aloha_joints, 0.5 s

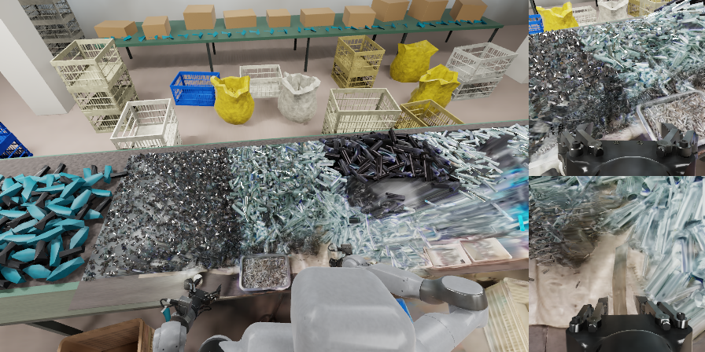R joints 10 31 -81 102 110 -18 37, 485 -254 6, 42 6 -90, 13 -99 0, 35. L joints 118 -70 -70 -137 -27 30 30, 309 328 192, 80 -21 -56, -26 -96 -2, 88. Camera -48 77 1264, 67 3 -74, 4 -100 -1
[2.064, -1.224, -1.230, -2.388, -0.473, 0.528, 0.516, 1.00, 0.179, 0.541, -1.419, 1.777, 1.927, -0.319, 0.645, 0.40]

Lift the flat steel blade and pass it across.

[2.064, -1.224, -1.230, -2.388, -0.473, 0.528, 0.516, 1.00, 0.147, 0.571, -1.434, 1.730, 1.901, -0.295, 0.613, 0.39]
